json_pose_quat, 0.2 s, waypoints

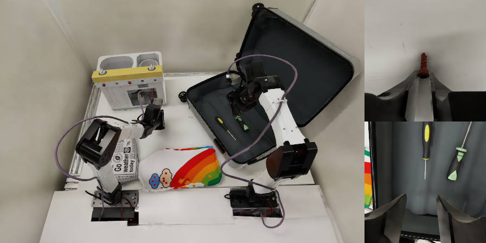R 327 -240 228, 36 27 -89, 59 -81 -1, 42. L 388 119 31, 72 -19 -67, -11 -98 16, 13. Camera -174 -17 949, 53 2 -85, 1 -100 -2
{"right": {"position": [0.327, -0.240, 0.228], "rotation": [0.076, -0.925, -0.302, -0.219], "gripper": 0.042}, "left": {"position": [0.388, 0.119, 0.031], "rotation": [0.097, 0.914, -0.020, 0.394], "gripper": 0.013}}

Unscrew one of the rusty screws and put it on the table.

{"right": {"position": [0.326, -0.240, 0.228], "rotation": [0.077, -0.925, -0.302, -0.219]}, "left": {"position": [0.397, 0.115, 0.028], "rotation": [0.108, 0.912, -0.020, 0.396], "gripper": 0.000}}
